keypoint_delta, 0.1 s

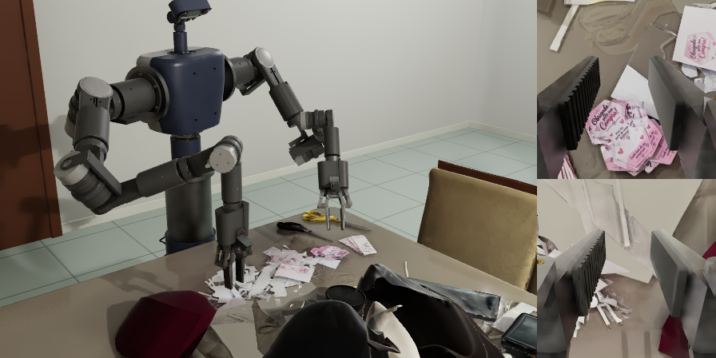R -83 743 1320, 1 100 0, -64 0 -77, 32. L 196 746 1645, 2 81 -59, -100 0 -2, 34. Camera 863, 0 34 94, 100 0 0

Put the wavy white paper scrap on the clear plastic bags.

done
